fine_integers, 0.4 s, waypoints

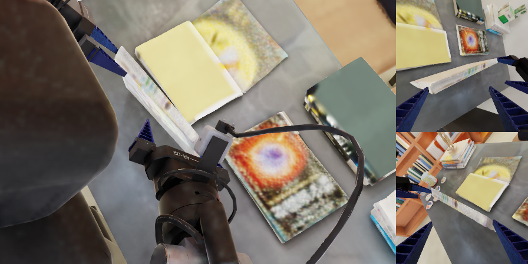R 238 49 191, 31 82 -48, 64 -56 -53, 103. L 217 218 198, 46 -61 -65, -14 -77 62, 103. Camera 142 -196 975, 16 28 -95, 87 -50 0
23818,4855,19063,-20908,-5911,-7672,10340,21712,21794,19761,23634,437,6433,10340

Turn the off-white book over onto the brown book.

26426,1181,20050,-21743,-5236,-6881,10340,24745,16215,20607,23538,411,5093,10340
